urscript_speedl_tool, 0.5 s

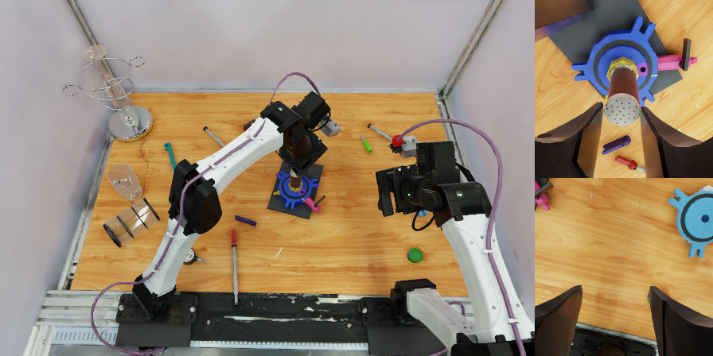R 284 759 376, -14 82 56, 97 0 24, 62. L 67 825 508, 29 93 22, 62 -1 -79, 31. Camera 962, -2 86 50, 100 2 0

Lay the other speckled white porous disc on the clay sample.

speedl(in_tool([0.000, 0.000, 0.000, 0.00, 0.00, 0.00]), a=5) # right
rq_move(83) # right
speedl(in_tool([-0.004, -0.008, -0.001, 0.00, 0.00, 0.00]), a=5) # left
rq_move(255) # left
